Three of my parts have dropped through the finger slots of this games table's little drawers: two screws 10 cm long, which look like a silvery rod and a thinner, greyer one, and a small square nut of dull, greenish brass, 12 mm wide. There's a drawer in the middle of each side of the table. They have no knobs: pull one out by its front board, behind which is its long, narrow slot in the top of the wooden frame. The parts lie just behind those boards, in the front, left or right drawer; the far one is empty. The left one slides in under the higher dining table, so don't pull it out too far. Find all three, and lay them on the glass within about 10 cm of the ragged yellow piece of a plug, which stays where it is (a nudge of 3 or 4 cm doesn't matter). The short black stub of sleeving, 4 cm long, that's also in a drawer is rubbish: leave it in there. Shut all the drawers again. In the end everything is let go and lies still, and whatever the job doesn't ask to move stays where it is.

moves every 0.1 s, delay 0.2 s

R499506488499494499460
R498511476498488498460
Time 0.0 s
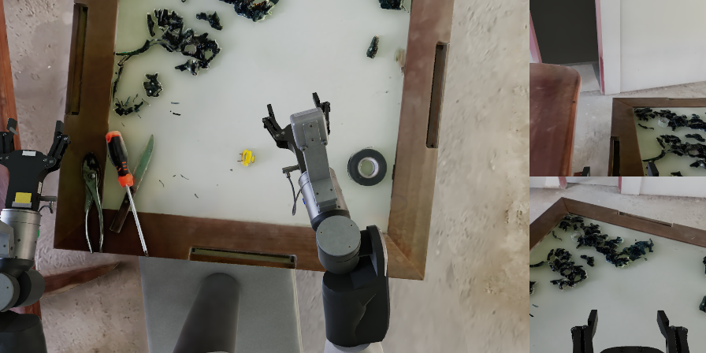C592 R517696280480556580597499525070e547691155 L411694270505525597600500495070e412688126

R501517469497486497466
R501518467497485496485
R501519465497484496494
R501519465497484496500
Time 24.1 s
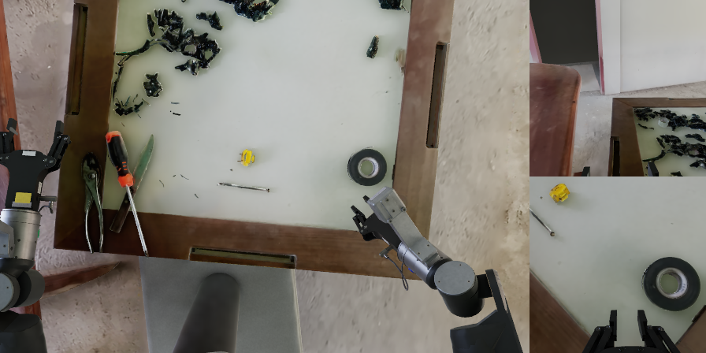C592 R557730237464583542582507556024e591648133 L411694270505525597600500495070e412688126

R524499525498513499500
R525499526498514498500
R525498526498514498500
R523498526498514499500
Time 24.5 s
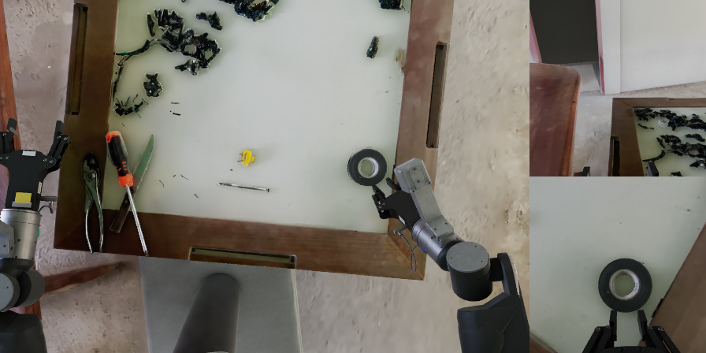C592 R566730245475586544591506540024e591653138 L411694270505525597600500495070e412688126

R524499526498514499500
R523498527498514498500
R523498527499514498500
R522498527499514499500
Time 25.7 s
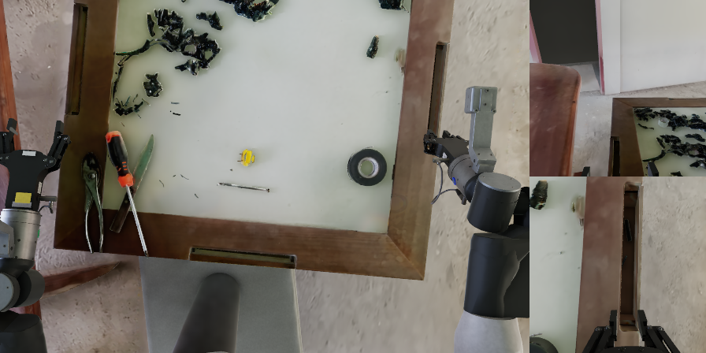C592 R594732271502590543600501491024e587666163 L411694270505525597600500495070e412688126

R507505506
R506505506
R505504505e507489508
R504504505e508487508
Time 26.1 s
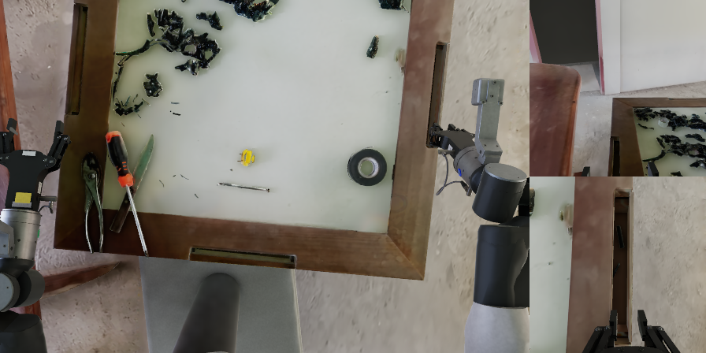C592 R597733273504590542600500491024e589663166 L411694270505525597600500495070e412688126

R506504503
R505504504
R503503503
R501501502
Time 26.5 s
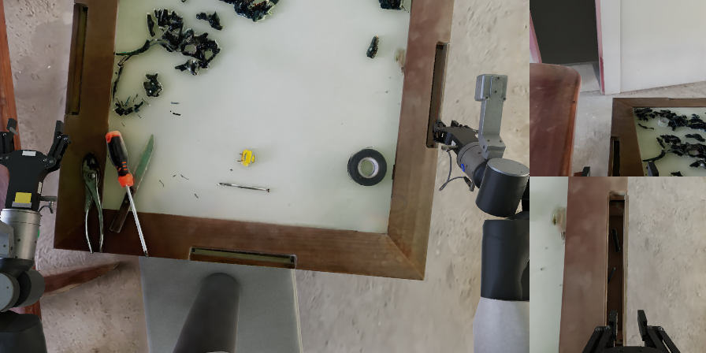C592 R599735275504590542600500491024e591660168 L411694270505525597600500495070e412688126

Re503495503
Re503495502
hold
hold
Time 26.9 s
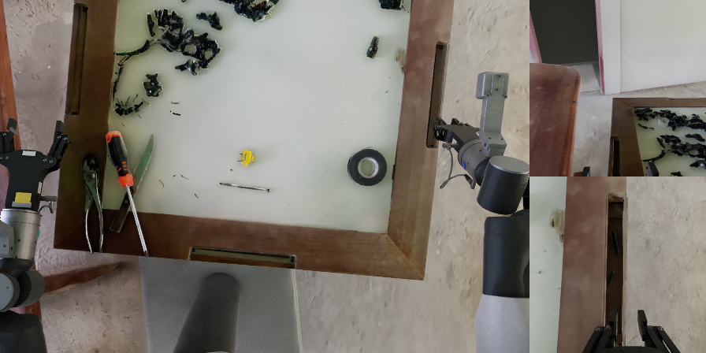C592 R599735276503590543600500491024e591659170 L411694270505525597600500495070e412688126

hold
hold
hold
hold
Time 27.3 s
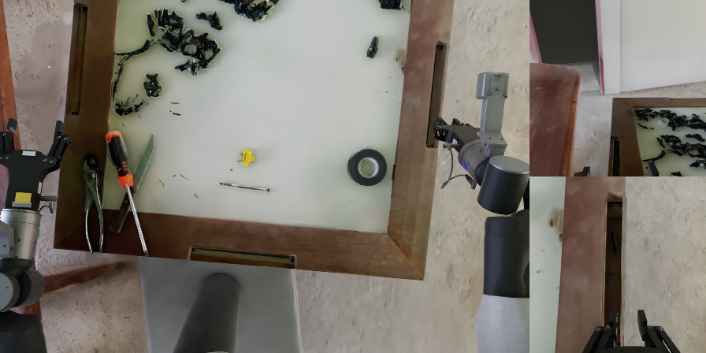C592 R600735276504590542600500491024e591658170 L411694270505525597600500495070e412688126

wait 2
R501506499
R502512498
R500515498
R499515499
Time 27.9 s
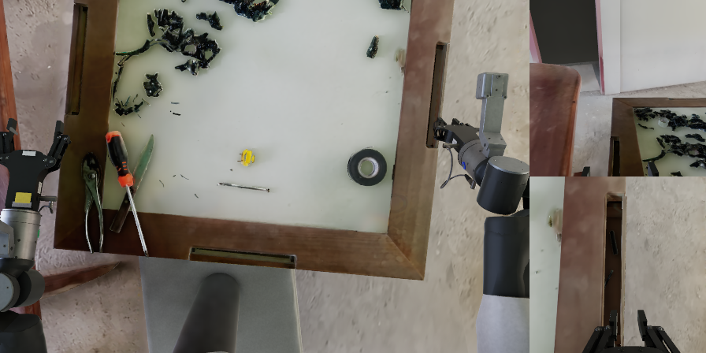C592 R600737276504590543600500491024e591659170 L411694270505525597600500495070e412688126

R501511499
R504507499
R511503499e505491504
R518501498e506488505
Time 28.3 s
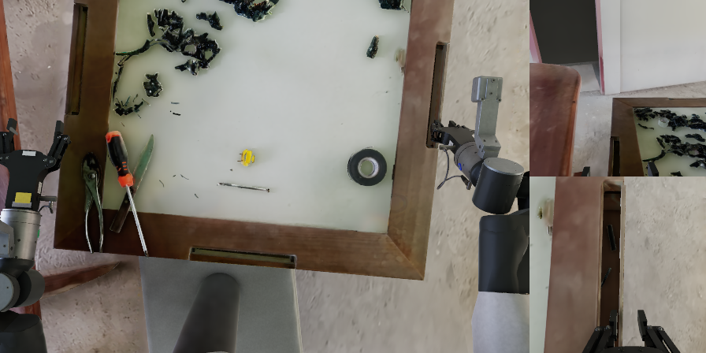C592 R601741276504590542600500491024e591659170 L411694270505525597600500495070e412688126

R529500496
R533500496
R523500497
R520500497
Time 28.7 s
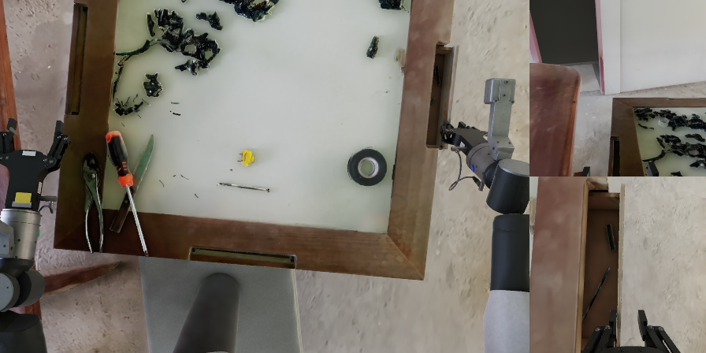C592 R607742275502590543600501492024e593656172 L411694270505525597600500495070e412688126

R519500498
R522499497
R515499498
R512500499
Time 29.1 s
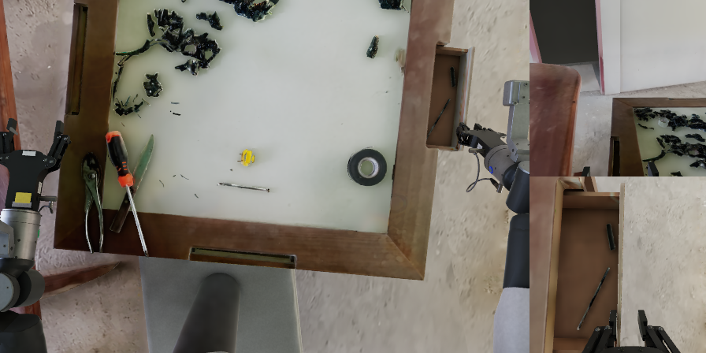C592 R615742274503590543600501492024e593654173 L411694270505525597600500495070e412688126

R511500499
R511499499
R510499499
R510499499
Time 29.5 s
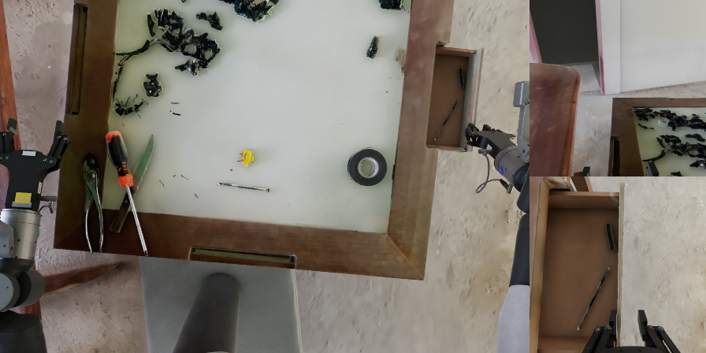C592 R620742274503590542600501492024e594653174 L411694270505525597600500495070e412688126

R510499499
R509499499
R506500499
R504500500
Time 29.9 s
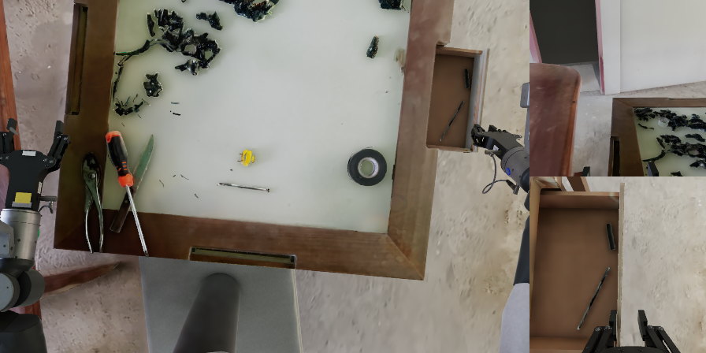C592 R623742274503591542600501492024e594653175 L411694270505525597600500495070e412688126

R502500500
hold
hold
hold
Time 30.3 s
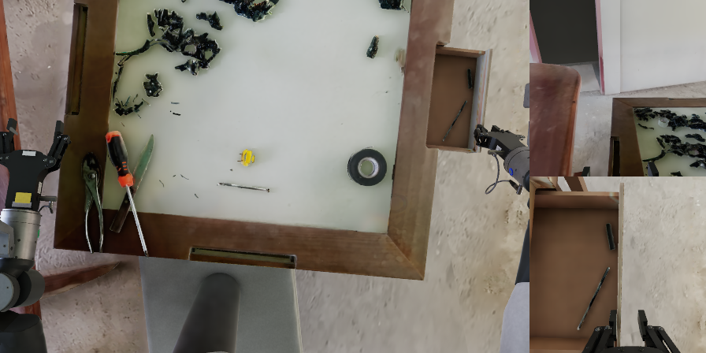C592 R624742273503591542600500491024e594652175 L411694270505525597600500495070e412688126

R497488500499501499492
R494477500499502499492
R486481499500508499494
R479493495499514499500
R470502493499515500500
R470502494500516500500
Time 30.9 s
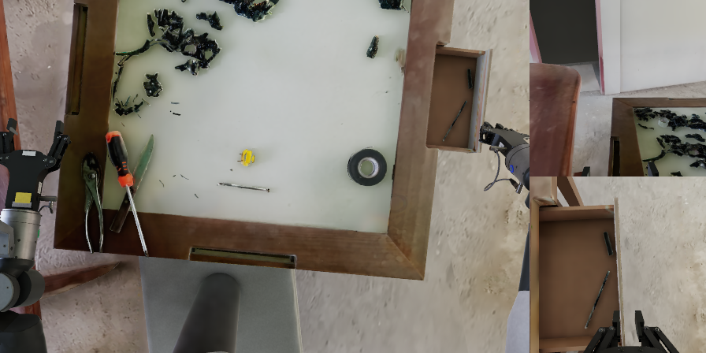C592 R622735274510591541598497481017e594652172 L411694270505525597600500495070e412688126

R470501495500516500500
R469501496500516500500e477531498
R479509504501511501500e487515506
R491515509501505501500
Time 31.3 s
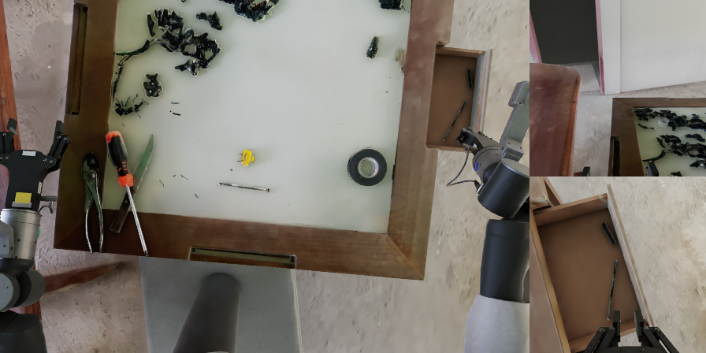C592 R612735270523591536590494457016e587665168 L411694270505525597600500495070e412688126

R499516507499503500500
R499513506
R500510505
R501508504e504494505
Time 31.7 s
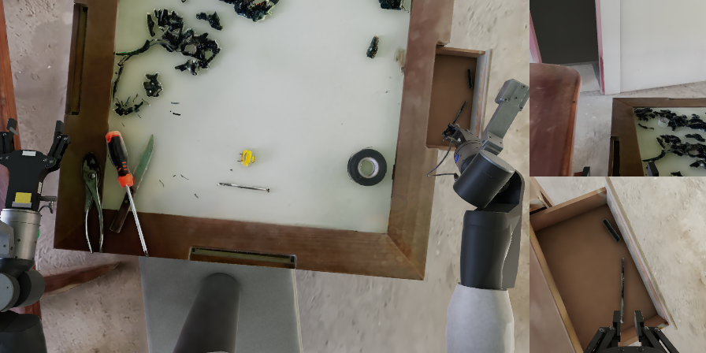C592 R609740273526591534586494450016e584669171 L411694270505525597600500495070e412688126

R500508503e505494505
R502506503
R501506503
R501506503
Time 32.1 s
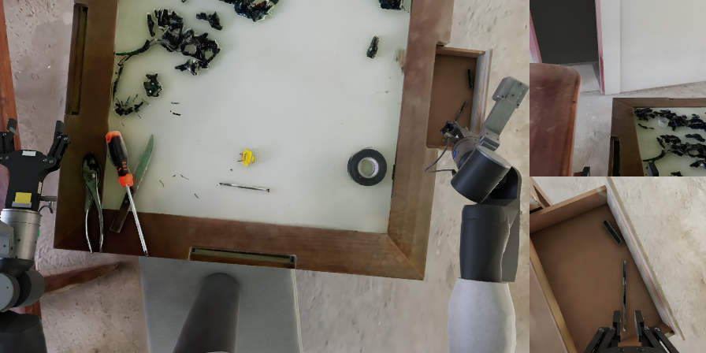C592 R610743274526591534586494450016e584668173 L411694270505525597600500495070e412688126

R500505502
R498503501
R498501501
R498501501
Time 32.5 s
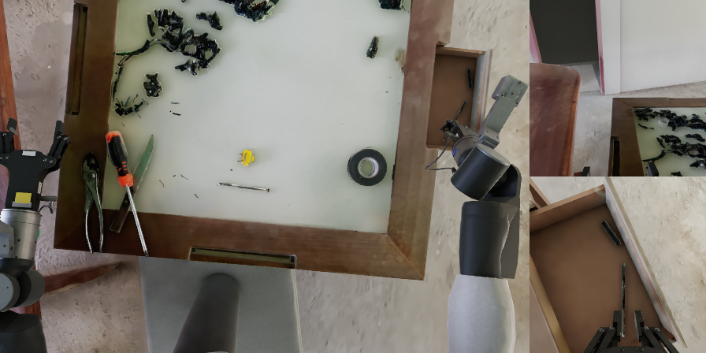C592 R611745275526591534586494450016e584668175 L411694270505525597600500495070e412688126

hold
R498501500
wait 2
R500507502
R502513503
R502511503
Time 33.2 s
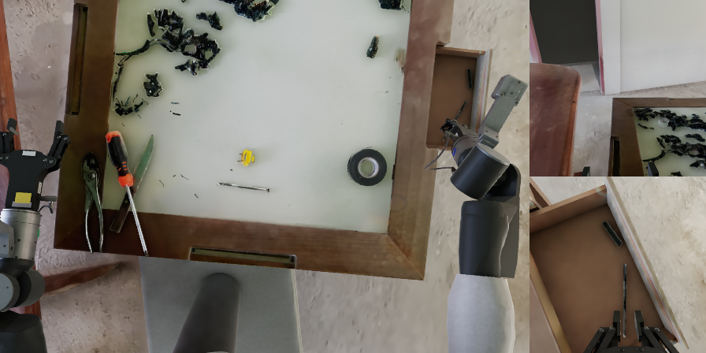C592 R610746275526591534586494450016e583668175 L411694270505525597600500495070e412688126

R502508503
R502507503
R502507502
R501504502
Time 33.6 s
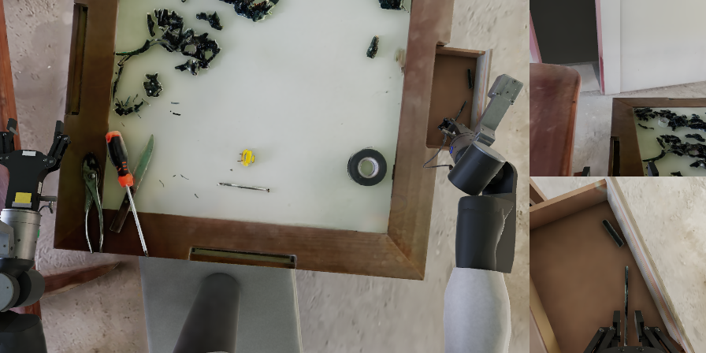C592 R611750276525591534586494450016e582668177 L411694270505525597600500495070e412688126

R501504502
R502505502
R502507502
R501505502
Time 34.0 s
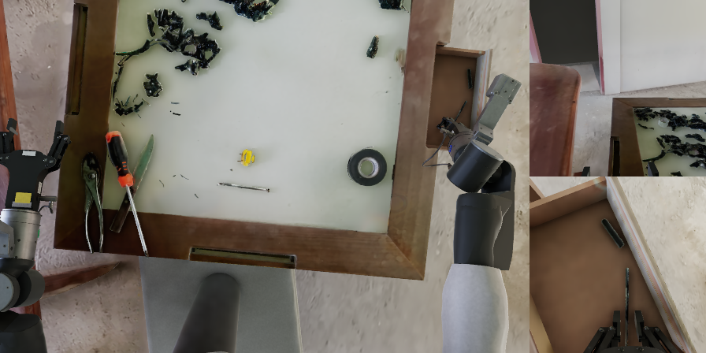C592 R611752277525591534586494450016e582669179 L411694270505525597600500495070e412688126

hold
hold
hold
hold
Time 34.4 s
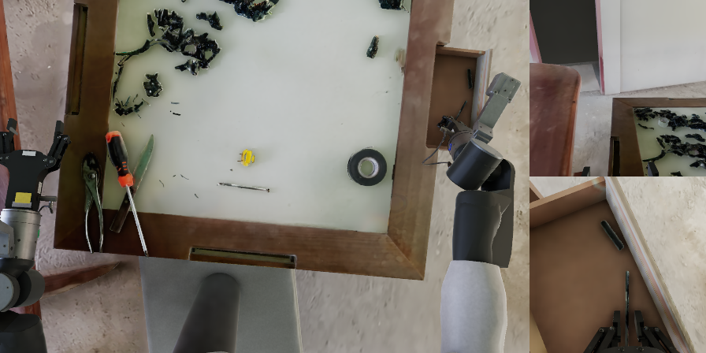C592 R612753278526591534586495450016e581669180 L411694270505525597600500495070e412688126

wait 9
R500504499500500500484
R501506500500500500484
R502504499499500500494
R500503498
R499503498
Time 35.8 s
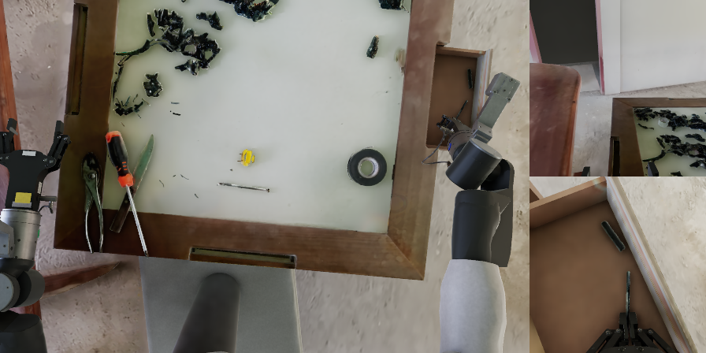C592 R612754278526590535586495450002e581669180 L411694270505525597600500495070e412688126

R499503498
R498494497
R498486497
R499471498
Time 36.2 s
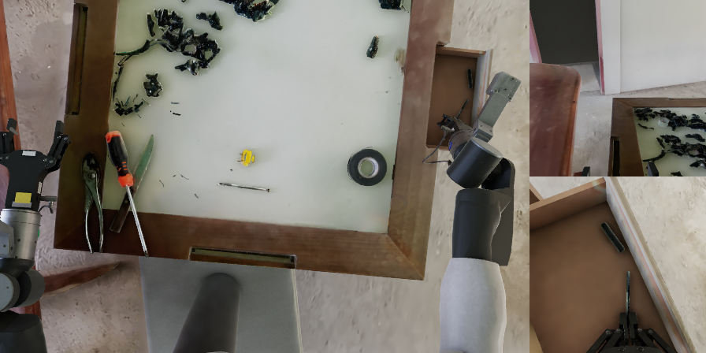C592 R612754278525591533586495450002e581668180 L411694270505525597600500495070e412688126

R499461498
R497460497
R497464494
R500479496
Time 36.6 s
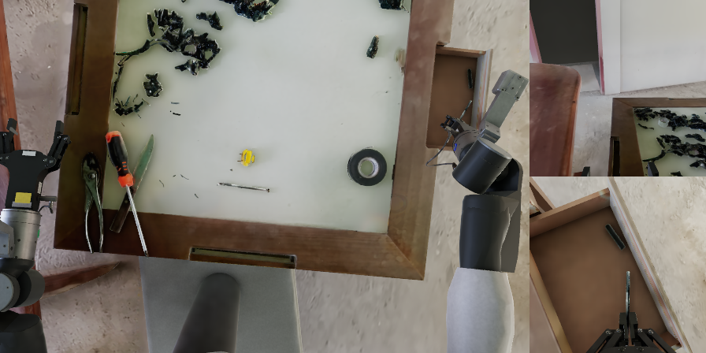C592 R610743277525591533586495450002e583668177 L411694270505525597600500495070e412688126

R502492499
R502498500
R501497501
R501497501
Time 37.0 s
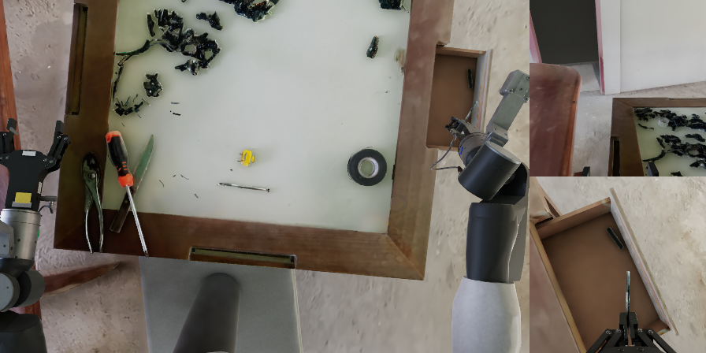C592 R609737275525591533586495450003e585667174 L411694270505525597600500495070e412688126

R501497501
R501498501
R501498500
hold
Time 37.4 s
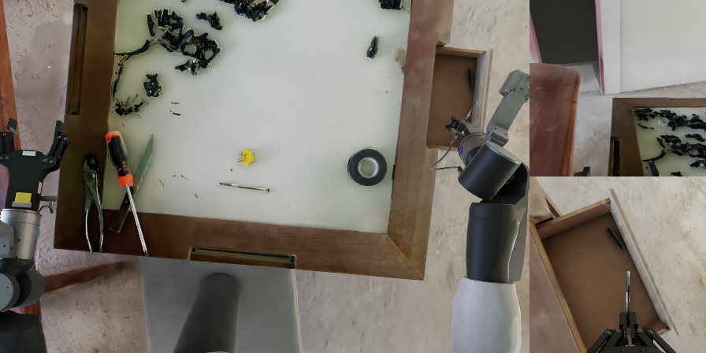C592 R609737275525591533586495450003e585667174 L411694270505525597600500495070e412688126

hold
hold
hold
R489494498
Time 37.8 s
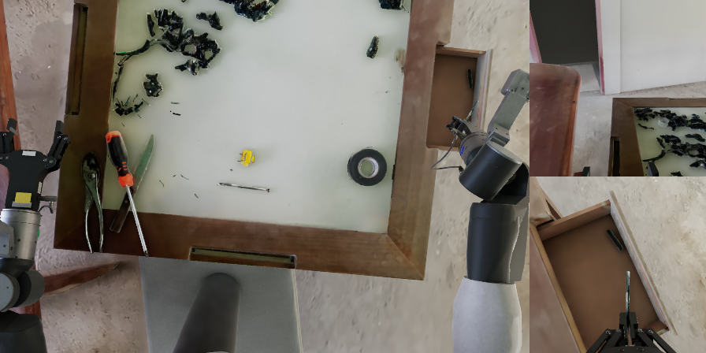C592 R609736275525591534586495450003e585667174 L411694270505525597600500495070e412688126

R478488497
R469488497501498501498
R466490496501497501498e502499491
R465495495500494500498e506495491
R467497494500492499498
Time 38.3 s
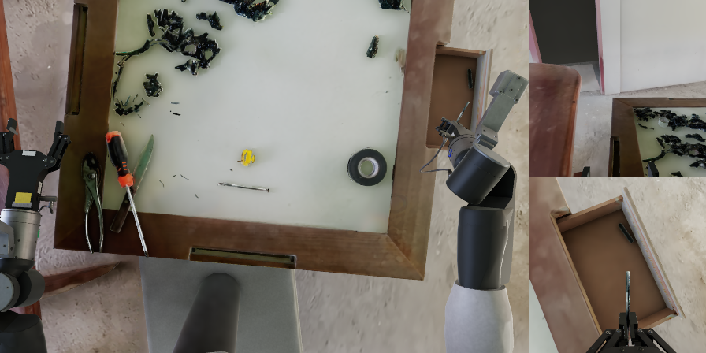C592 R601732274525591534587495451003e584669171 L411694270505525597600500495070e412688126

R466500493500491500498
R465501494500491500498
R464502494500491500498
R464502494500490500498e506494497
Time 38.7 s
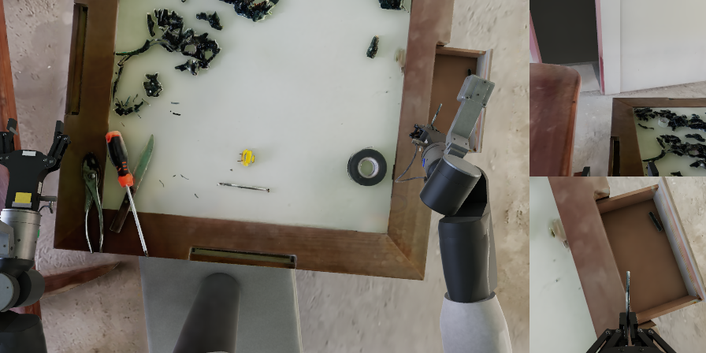C592 R587730272521590537592495460003e585668168 L411694270505525597600500495070e412688126

R464502493499490500498e507492499
R466500493499490500498
R465500495500491500498
R465500495500491500498
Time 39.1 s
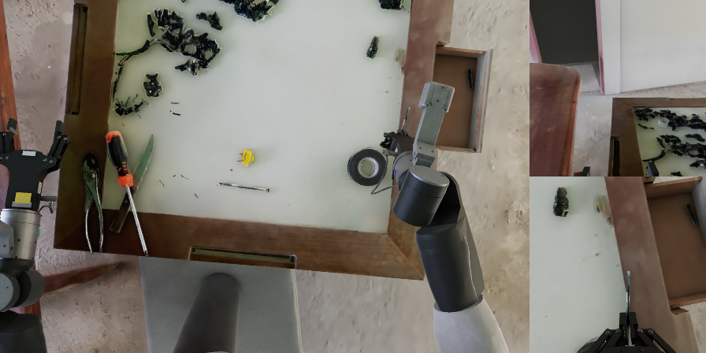C592 R573730269516591539596495473003e586666167 L411694270505525597600500495070e412688126

R463501495500491500498e501499503
R464499496501491500498e502497505
R465499496500490500498
R466499496500490500498
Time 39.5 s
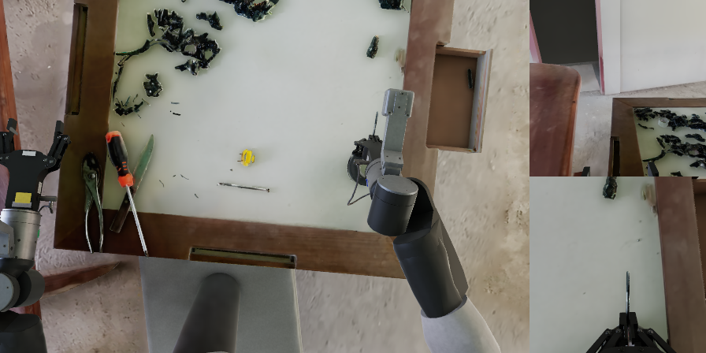C592 R559731267511591541599494485003e586667168 L411694270505525597600500495070e412688126

R465499496501491501498
R463499496501491501498
R463499495500491501498
R463499496500491500498e497501512
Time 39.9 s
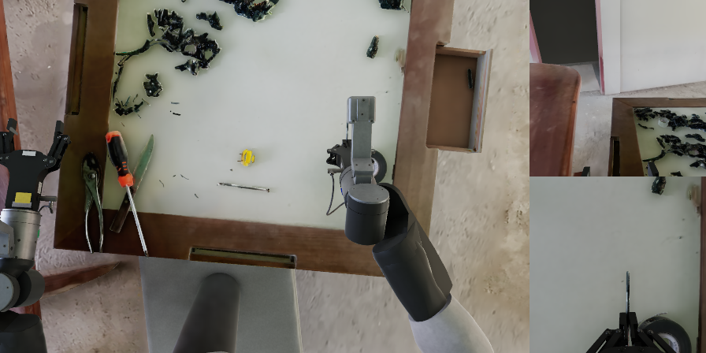C592 R545731264506591542600494499003e585668169 L411694270505525597600500495070e412688126

R463499497501490500498e498499514
R464498497501490500498
R464498496500491500498
R463499496500491501498
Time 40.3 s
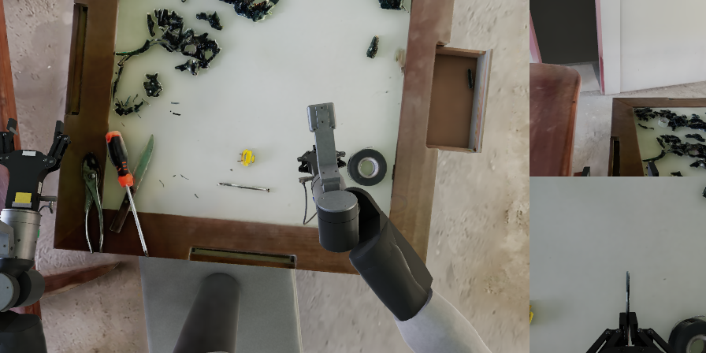C592 R531731262500591542599494512003e583669173 L411694270505525597600500495070e412688126

R467505497501492501498e494502512
R474510497500494501498e497500512
R483510498500496500498
R490510501
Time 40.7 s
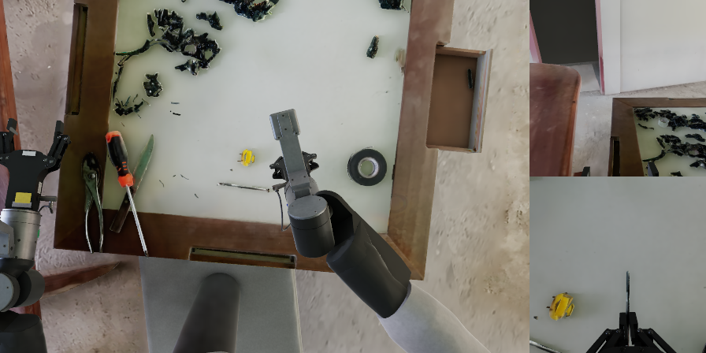C592 R518733260495591542597495523003e579672177 L411694270505525597600500495070e412688126

R493512500
R495511500
R496509500e500498505
R497505500e502496505
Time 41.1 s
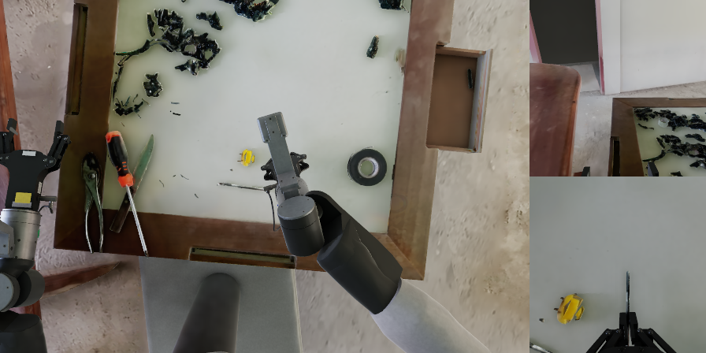C592 R515737259494591542597494525003e578672178 L411694270505525597600500495070e412688126

R500504501
R499506501
R499508501
R499505500
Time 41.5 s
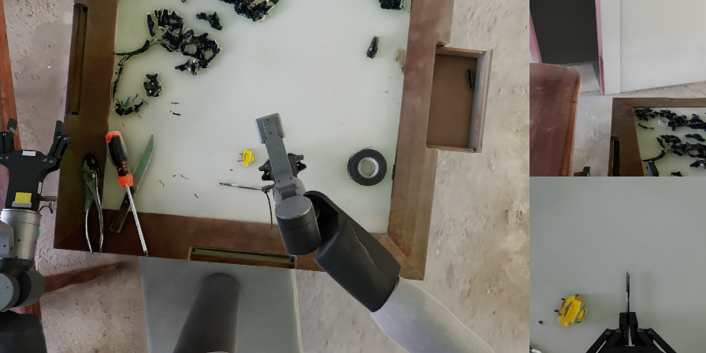C592 R514740259494591542597495525003e578672179 L411694270505525597600500495070e412688126

R499501500500500500514
R499500500500500500513
R499499500500500500510
R498501498
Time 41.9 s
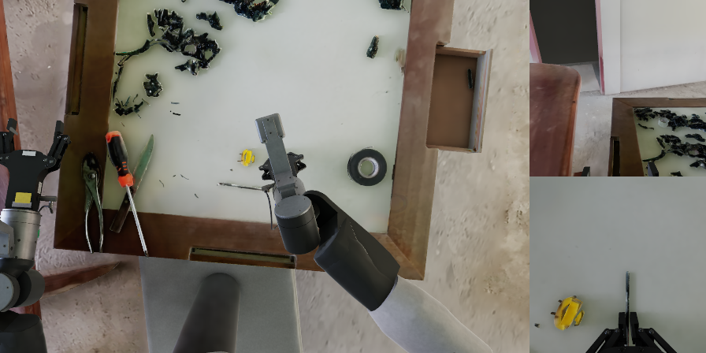C592 R514741260494590542597494525008e578672179 L411694270505525597600500495070e412688126

R498501498
R498501498
R498501498
R498501498
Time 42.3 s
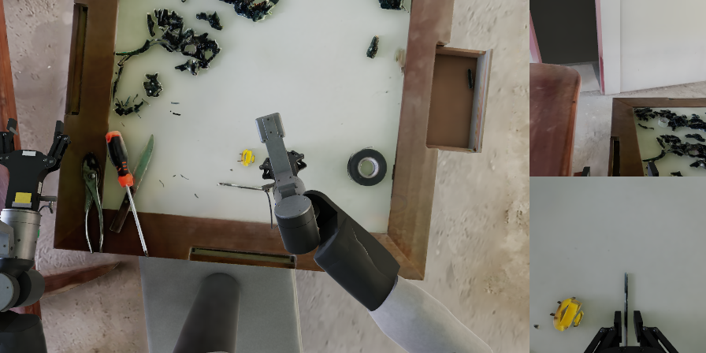C592 R514740260495590543597494525014e578672179 L411694270505525597600500495070e412688126

R498501498
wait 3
R501486499
R502471500
R516470508502502500500
R528478511502503500500
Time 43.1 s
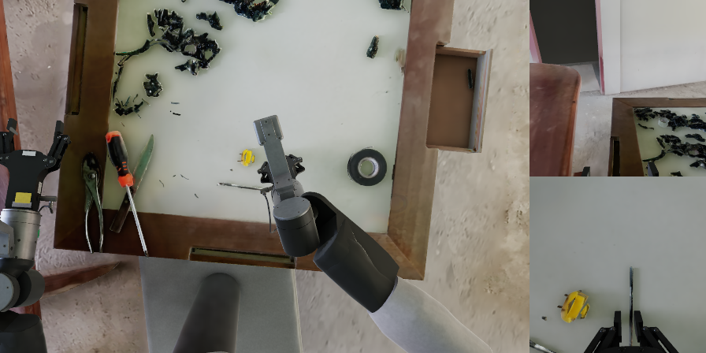C592 R513738258494591540596495526014e579672179 L411694270505525597600500495070e412688126

R537489508501504500500
R539495508502504500500
R540498507501504499500
R541498507501504499500
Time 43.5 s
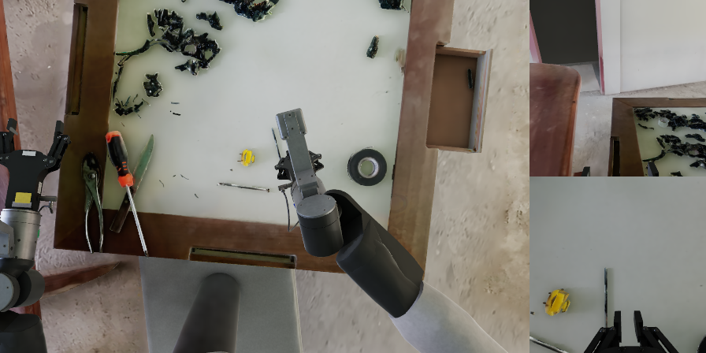C592 R523731260494591541597497523014e585666177 L411694270505525597600500495070e412688126

R540497508501505499500e518474493
R541498507501505499500
R540498507501504499500
R542498507501504499500
